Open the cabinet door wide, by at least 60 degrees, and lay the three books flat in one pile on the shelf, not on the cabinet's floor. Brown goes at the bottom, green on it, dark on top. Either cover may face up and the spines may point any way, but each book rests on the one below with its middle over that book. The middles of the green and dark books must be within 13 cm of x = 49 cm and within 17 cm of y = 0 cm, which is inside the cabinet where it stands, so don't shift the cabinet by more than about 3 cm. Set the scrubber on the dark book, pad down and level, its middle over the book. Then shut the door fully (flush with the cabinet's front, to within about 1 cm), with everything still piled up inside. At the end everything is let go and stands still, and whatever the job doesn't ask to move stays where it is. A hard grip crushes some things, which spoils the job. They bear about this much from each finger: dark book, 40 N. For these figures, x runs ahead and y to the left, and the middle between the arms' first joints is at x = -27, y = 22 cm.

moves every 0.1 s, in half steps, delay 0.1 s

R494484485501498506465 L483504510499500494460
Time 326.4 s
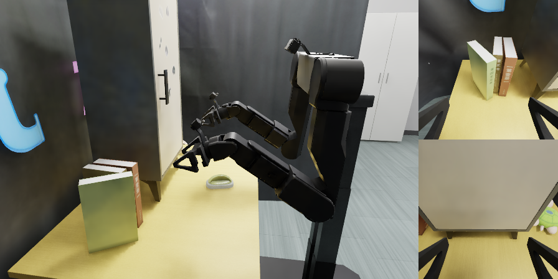C520 R493590565408536515515497599099e603615560 L480589452407534515516499599099e586615424

R486464468500494514465 L467506523498502488460
R479450450498492518479 L447504538498504486473
R476436445499490522500 L439506545498504484494
R479434446501490522500 L444510546500504484500
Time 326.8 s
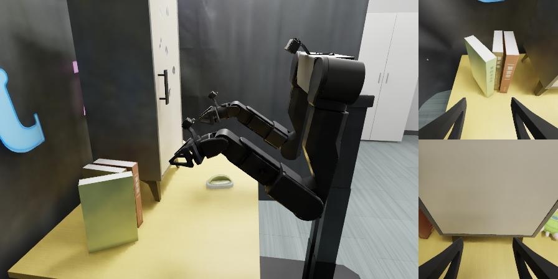C520 R491585559405530512512499599062e601615558 L473591455411544514516502599056e577615426

R483436450501492522500 L444512546500504484500
R481434446499492522500 L443514544500504482500
R481436446499492522500 L446512546500504484500
R481434448499490522500 L444508546500502484500
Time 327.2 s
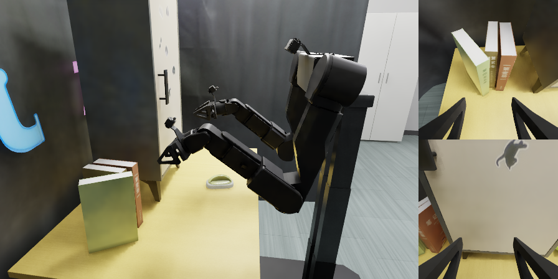C520 R486575550402517507507500600063e595615554 L463593461417555514518502598057e564612431

R483436448501490522500e461494497 L444512548499504480500e424470520
R483438450501492522500e460492501 L444510548500504482500e425468516
R483442446503492520500 L446510546496506482500
R481444450500492518500 L447516541495504480500
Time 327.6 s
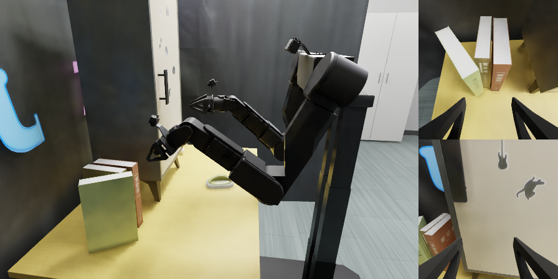C520 R483564540400503501501500600063e588615552 L453595468425565514520501598057e550607435

R481446452498490518500 L449512543498504482500
R486468468500494512500e471492510 L469506537501504490500
R487482476501496506500e476490517 L476506532501502492500
R486482472505494507500 L477508527499502490500e464474503
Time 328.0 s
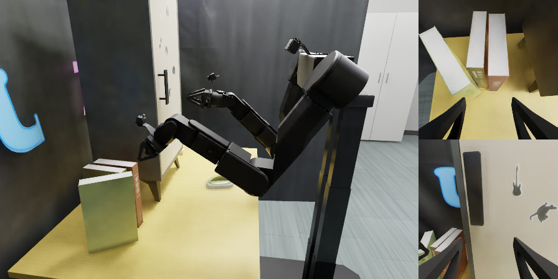C520 R481555533400492497497502600063e582613550 L445598473432573513521502598057e540601438

R487478478501496508500 L472500532499502490500e458470502
R489484481501496506500 L475496528497504494500
R489486481e480492513 L480502513499502494500
R490486483501498504500e478490515 L485504512501502494500
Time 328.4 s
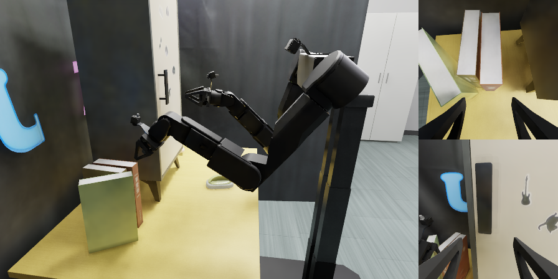C520 R479551529401487496495502600063e578612552 L441599477437577513522501598057e535597439

R491486481503496506500 L486498514
R493492491503498504500 L486496516502502498500
R492492489503498504500 L486498516499502496500e477480495
R492490489 L488496516e477478493
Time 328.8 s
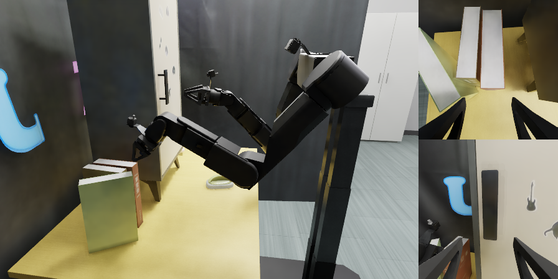C520 R478549527401485494494501600063e576611553 L439600478440579513522501598057e533595439

R493496491e488492516 L491494509
R495498495e490494515 L494496497
R495500495 L496498499
R496500501 L496496503
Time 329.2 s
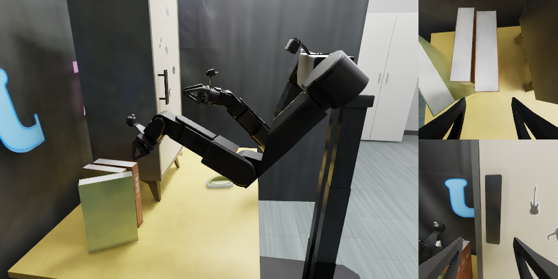C520 R478548526402483494493501600063e574610554 L438600480441579513523501597057e531593438

R496502501 L496496503
R496500501 L496496501
hold
hold
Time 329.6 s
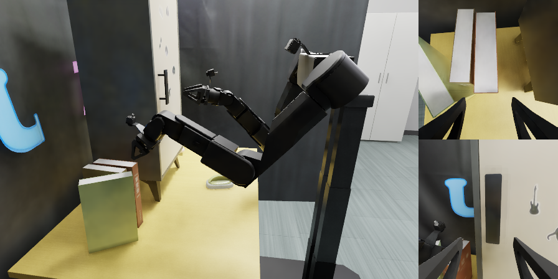C520 R478548526402483494494500600063e574610554 L438599480440579513523501597057e530593439

hold
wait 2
R490498499500508500500 L496516501499498494500
R477496497500516500500 L492532499499498490500
R470494488496518501500 L492538501499500492500
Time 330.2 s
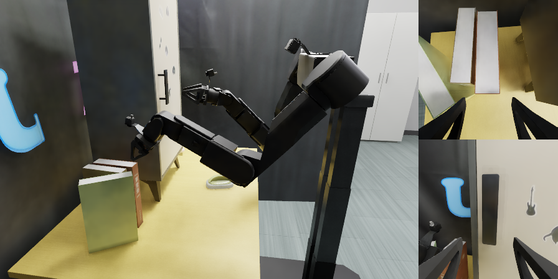C520 R476548528401483500501498600063e572610552 L437602479442581512522501597057e530592438

R471494480496518501500 L497538505
R460496489498512498500e455480494 L497536506
R449494495e446472519 L499538506e499498496
R466492499 L503530506e497498494
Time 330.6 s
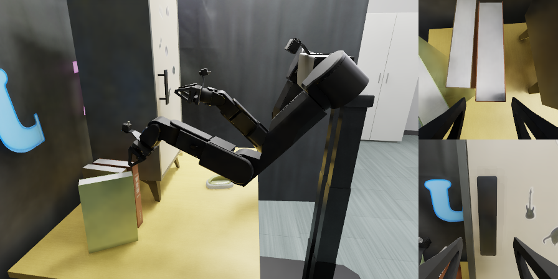C520 R470546526402483510510500600063e566608547 L435606480443581513522500598057e529592438

R471502506500504498500 L502526500
R470502504 L497522496500498498500
R464500505498504498500e468478516 L500526500
R480492503e472480520 L502518502
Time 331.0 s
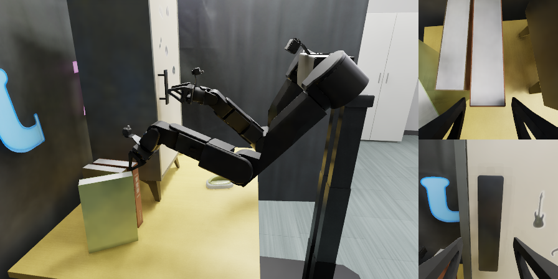C520 R463546527402484511512499599063e560605550 L434610480443582512522501597057e529592438

R483496494 L503514504
R484502500 L503514506
R482504500500502498500 L503516506
R484496502 L503516506e495496495
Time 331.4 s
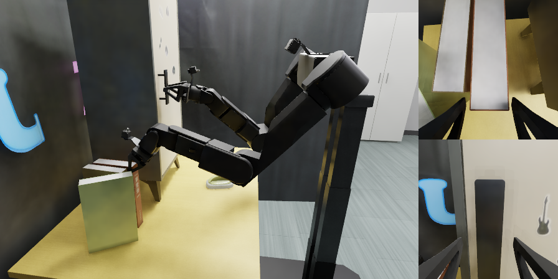C520 R459545527402483512512499599063e556602553 L434612479443582512522501598057e529591438

R486496500e480484515 L503516506e495496495
R484498502498502500500e480482517 L500512498496502499500
R485496496 L497506496
R492500499
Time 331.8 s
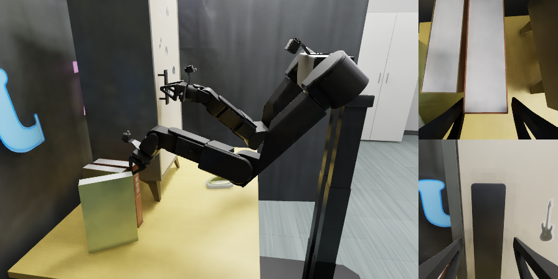C520 R456544528402483513514499599063e553599555 L434615480445582513522500597057e528591437

R497502496
R501502496
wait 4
R500500498498500500494 L500500500500500500494
R500500500498500500494 L500500500500500500494
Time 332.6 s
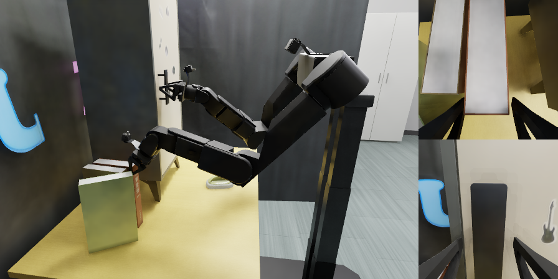C520 R456544528402483513514499599062e553599555 L434615480445582513522500598056e528591437

R500500498500500500488
R500500498500500500488
R500500498500500500488
R500500498500500500488
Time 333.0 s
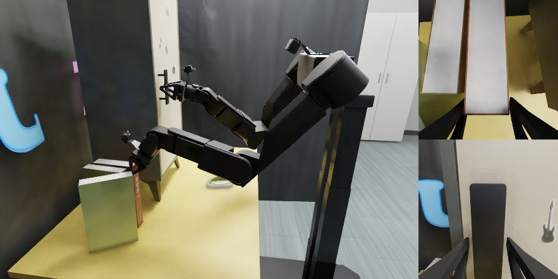C520 R456544528402483513514500599045e553599555 L434615480445582513522500598051e528591437

R500500500500500500488
R500500500500500500488
R500500500500500500488
R500500500500500500488
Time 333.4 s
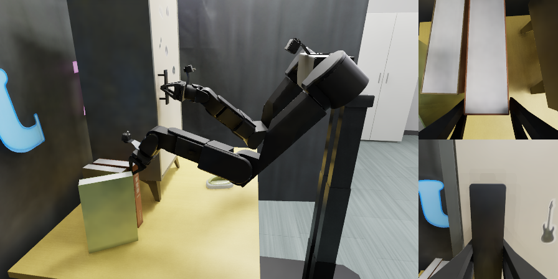C520 R456544528402483514514500599030e553599555 L434615480445582513522500598051e528591437

R500500500500500500494
R500500500500500500494
R512500498500496500494 L501500506
R524500497500492500504 L499500510498500500500
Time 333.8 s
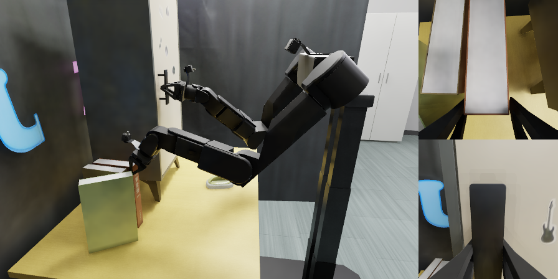C520 R456544528402483514514500599030e553599555 L434615480445582513522500598051e528591437

R550498497500484500500 L500500516
R574496496500476502500 L502500518496500501500
R585496503500474502500 L505500520
R588496506500476502500 L505500525
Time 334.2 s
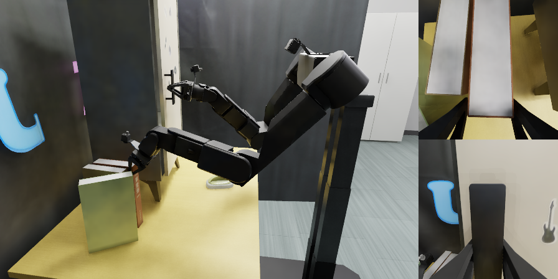C520 R464544528401483502502500600030e559601561 L433615480444582509521503598051e528590437

R584496509500478502500 L503498522
R583496515500478502500 L502498518498502500500
R585496519500478502500 L500498518
R586496521502478502500 L501500522
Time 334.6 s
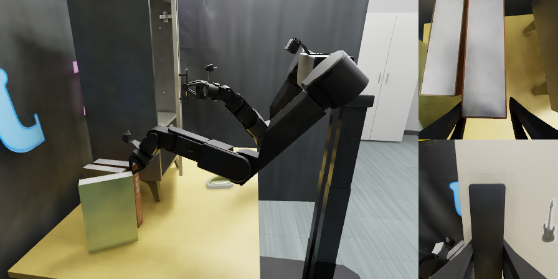C520 R478544529403483485485501599030e570603572 L434615481444582509521504598051e527590438

R582498527502480502500 L497500521e488488504
R581498531502480502500 L493500519e484484502
R581498533502480502500 L487498512
R578498538502482502500 L487500506
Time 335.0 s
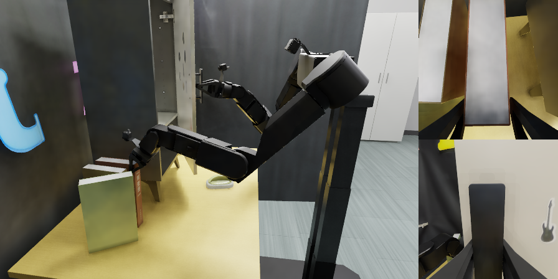C520 R493543533407482469468501595030e584601586 L432615484444582509522504597051e525588439

R576498540504482499500 L487504510
R572500541504482499500 L487504510
R569500547504484501500e602450565 L487502510
R567500549504486499500e603446557 L488502516
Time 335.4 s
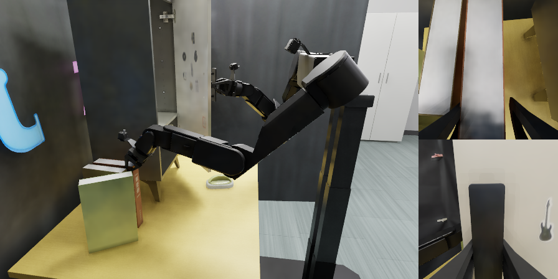C520 R508543541414481453452502588030e604592602 L428615482443582507521505598051e523585440

R563500550504486499500 L489502520
R560500552506486499500 L491502521
R554504555506484497500 L494502517
R552504556506484497500 L496502515
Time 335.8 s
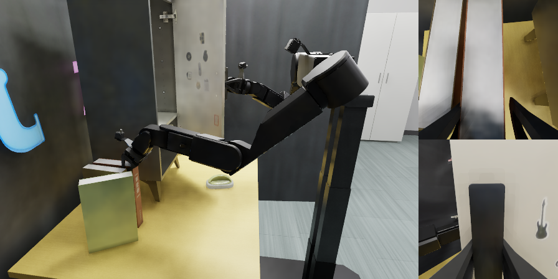C520 R518543550419481444443502582030e620581610 L426615483443582507521506598051e521583441

R548504558506486499500 L498502514
R544504559504486499500e564448509 L502500516
R542504559504484497500 L504498518e494492499
R539502561504486497500 L504498516e494492499
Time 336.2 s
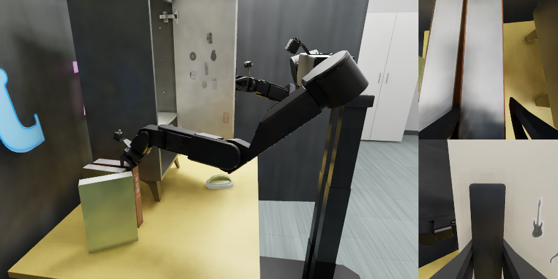C520 R528543562426481435434501575030e635569615 L425616484444583508521504598051e520582441

R537504562504486497500 L499496506
R534504560504484499500 L498496500
R531504562504484497500
R529504563504484497500
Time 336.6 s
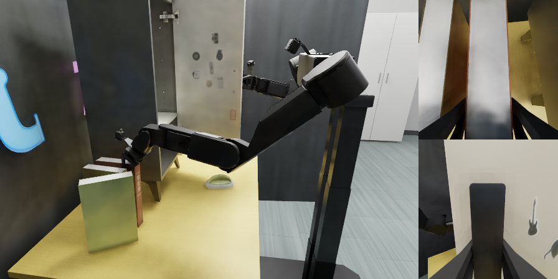C520 R536543577435482426425500566030e640561617 L425615486444582509522505597051e519581441

R526504557502484498500 L501498504
R517504536502490498500
R514504528502492498500
R514502528500490500500
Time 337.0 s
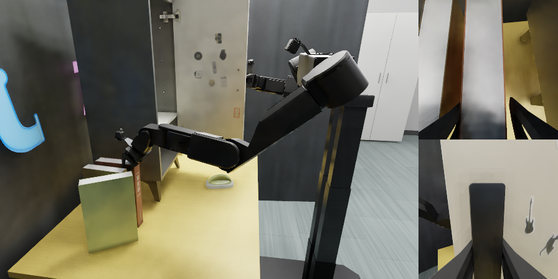C520 R539543586440482422421500561030e639554619 L425615486444583509522504597051e519581441

R514502526502490500500
R513502520502492500500
R512500513500492500500
R511500509500492500500
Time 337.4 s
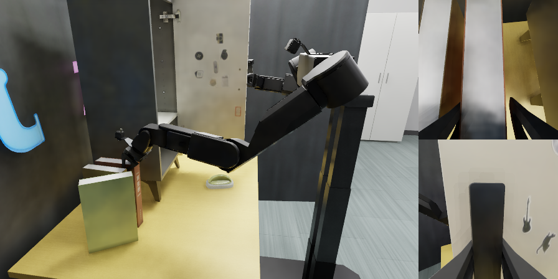C520 R540544592442483420419500559029e638552621 L425615486444583510522504597051e519581441

R511502505500490500500 Le495492493
R511502505500490500500 Le495492491
R511502505502492500500 L497500490
R511502505502492500500 L499502492
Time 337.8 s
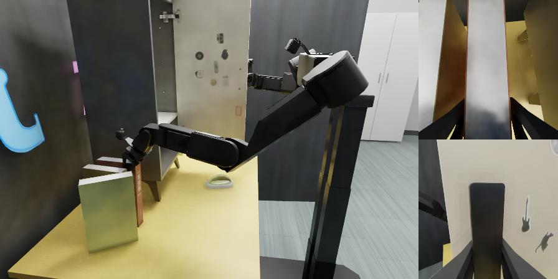C520 R541544595444483419418500557029e637550622 L426615487445583510523504597051e519580441

R512500498500492500500 L499502496
R511500492500494500500
R511502490
R511502490
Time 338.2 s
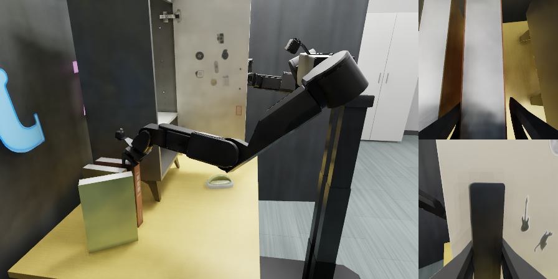C520 R541544596444483419417500556029e636549623 L425615486444583509522504597051e519580441

R511502488
R511502488
R511502490
R511502490
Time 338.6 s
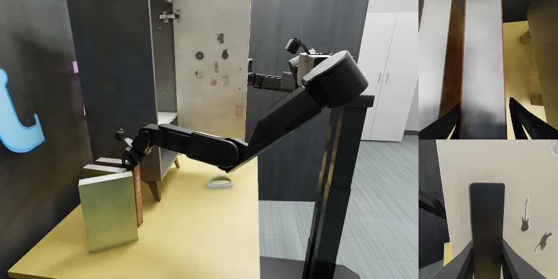C520 R541544596444483419417500556029e636549623 L426615486444583509522504597051e519580440

R511502490
R511502490
R511502490
R511502490
R511502490
R511502490 L500498500500500500494
R511502488 L500500500500500500494
R511502488 L500500500500500500489
R511502488500494500500 L500500500500500500489
R511502488500494500500 L500500500500500500489
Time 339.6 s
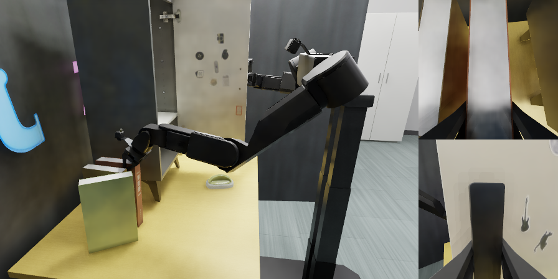C520 R541544596444483419417500556029e636549623 L426615486444583509522504597041e519580440

R511502490 L500500500500500500489
R511502490 L500500500500500500494
R511502488 L500500500500500500494
R511502488500494500500 L502488502500500500494
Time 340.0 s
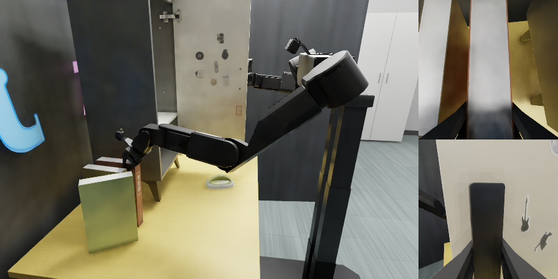C520 R541544596444483419417500556029e636549623 L426615486444583509522504597040e519580440

R511502490 L502476502500500500505
R511502490 L503460506
R511502490 L503444510
R511502488 L497450510501502508500
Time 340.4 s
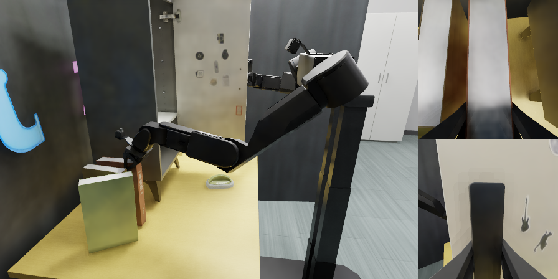C520 R541544596444483419417500556029e636549623 L427614486447585509522504598040e518580440

R511502488500494500500 L493464507501502508500
R511502490 L494480503
R511502490 L496486501
R511502488 L496486501
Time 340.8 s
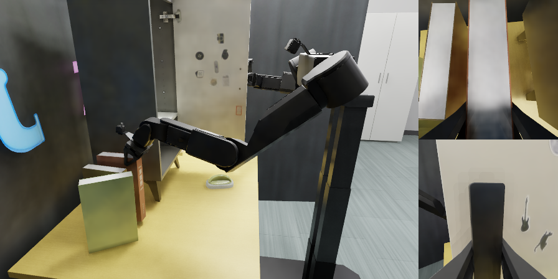C520 R541544596444483419417500556029e636549623 L427610487446584509522503597040e518579440

R511502488500494500500 L496486501
R511502490 L496488501
R511502490 L496492501
R511502488 L496494501
R511502488 L498496500
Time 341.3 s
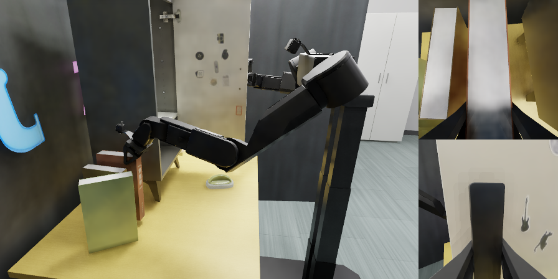C520 R541544596444483419417500556029e636549623 L427609487445583509522504597040e518579440

R511502490
R511502490
R511502490
R511502488 L525494503495504505500
R511500488500494500500 L551490507491508511500
R511502488 L573494514492512515500
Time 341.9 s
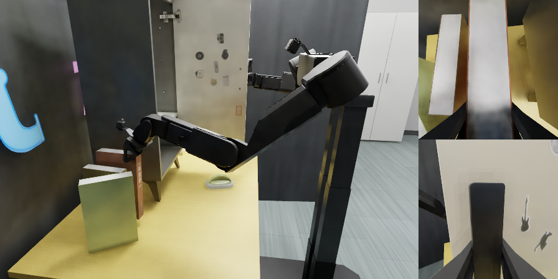C520 R541544596444483419417500556029e636549623 L428604487442581508523507597040e519580439

R511502490 L589512516489512512500
R511502490 L587506516489514512500
R511502490 L558498514495510509500
R511502488 L558496510493510511500
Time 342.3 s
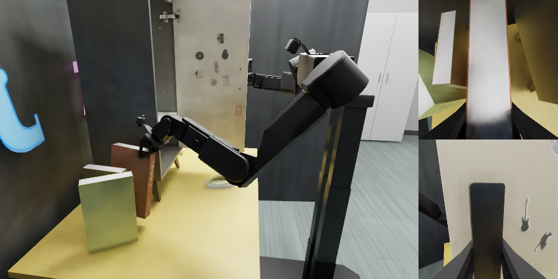C520 R541544596444483419417500556029e636549623 L443602489434575506529517594040e527590432

R511502488 L572502506489510512500
R511502488 L588506508489514512500
R511502490 L564512508493510505500
R511502490 L560504508493510507500
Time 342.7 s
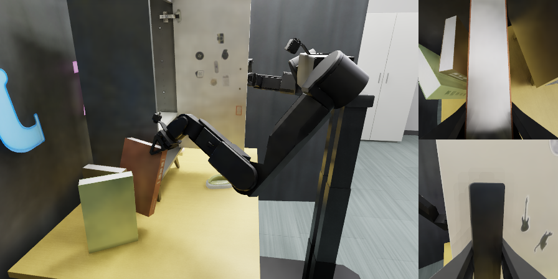C520 R541544596444483419417500556029e636549623 L454601489428569505533527590040e533594428

R511502490 L567498503489510512500
R511502488 L587502504490514514500
R511502488 L567514505493510505500
R511502488 L564508508493512505500
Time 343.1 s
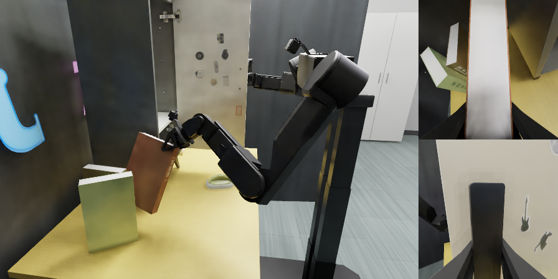C520 R541544596444483419417500556029e636549623 L464598489422563505535537586040e537597424

R511502490 L568498507489514512500
R511502490 L586500507490516514500
R511502490 L566516507493510505500e547528490
R511502488 L564510511495512505500e546528494
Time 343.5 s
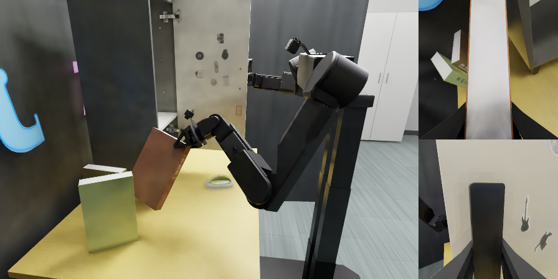C520 R541544596444483419417500556029e636549623 L475595490416555506536547581040e542599419

R511502488500494500500 L568500509493512509500
R511502490 L585496517491518511500
R511502490 L562508512495514505500
R511502490 L560510508495512505500e548524494
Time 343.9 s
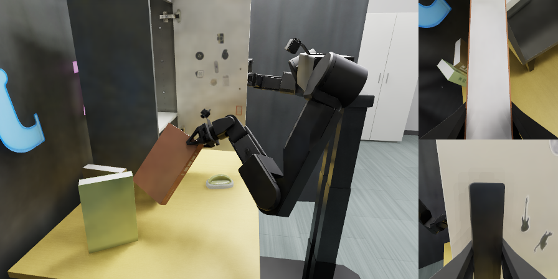C520 R541544596444483419417500556029e636549623 L487593492413547511539555574040e548602417

R511502488500494500500 L568502509491514509500e554526497
R511502488500494500500 L587502514493516507500
R511502488 L558500512495510505500
R511502490 L556500515495514505500
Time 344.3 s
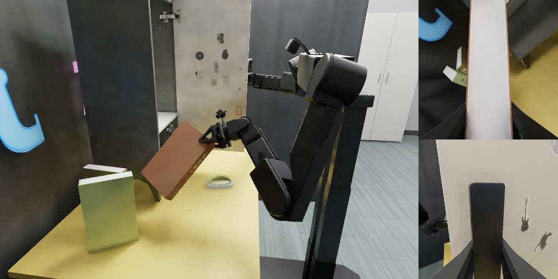C520 R541544596444483419417500556029e636549623 L498591494410541515540563567040e555605415

R511502490 L565496515491516509500e550520499
R511502490 L584498521489520510500e563526502
R511502488 L581494529493518509500
R511502488 L573480547493522511500
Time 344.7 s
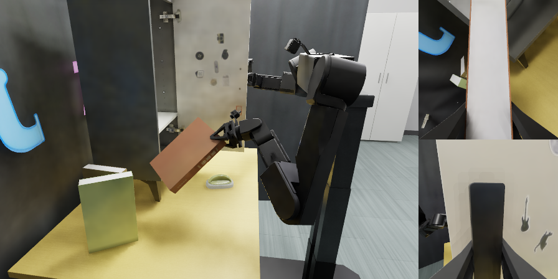C520 R541544596444483419417500556029e636549623 L509589496408533521539573556040e561607414

R511502490 L561480544495520509500
R511502490 L547476552495520511500e519518538
R511502490 L537472562492520515500e513516549
R511502488 L532476554497514508500
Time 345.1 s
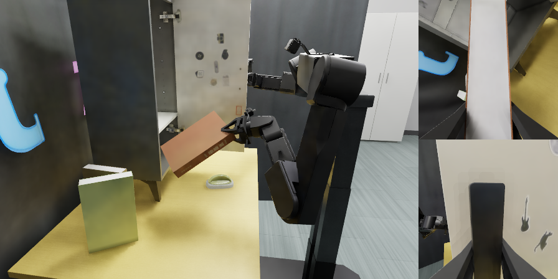C520 R541544596444483419417500556029e636549623 L518584504408524532537582544040e561609418

R511502488 L524478559495518511500
R511502490 L513472567492520517500
R511502490 L505468566494516517500e475500552
R511502490 L499478569492516515500e477498554
